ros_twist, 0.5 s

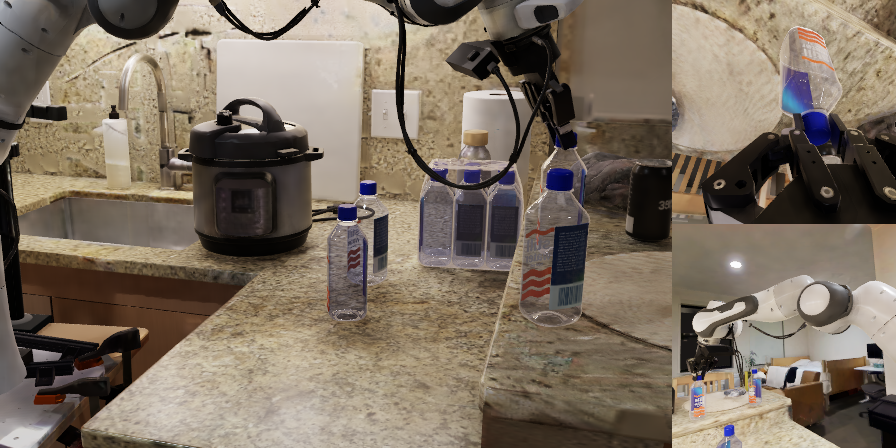R 815 226 174, 41 11 -91, -26 96 0, 29. Camera 662 -967 377, -14 95 -28, 99 15 0

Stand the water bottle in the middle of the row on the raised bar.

twist: {linear: {x: -0.001, y: 0.000, z: 0.001}, angular: {x: 0.00, y: 0.00, z: 0.00}}
gripper: {position: 0.007}
